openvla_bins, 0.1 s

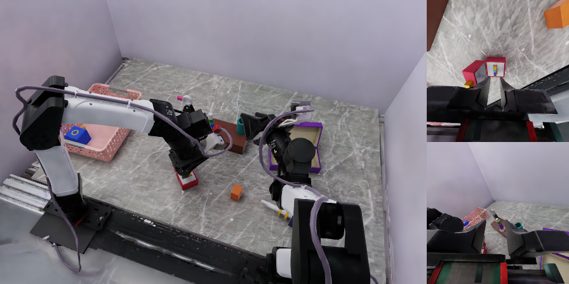R 105 -72 761, -38 -85 37, 81 -11 58, 48. L -86 87 864, 24 49 84, 43 72 -55, 25. Camera 799, -1 -62 -78

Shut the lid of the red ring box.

128 128 128 128 128 128 140 129 123 125 116 115 113 103
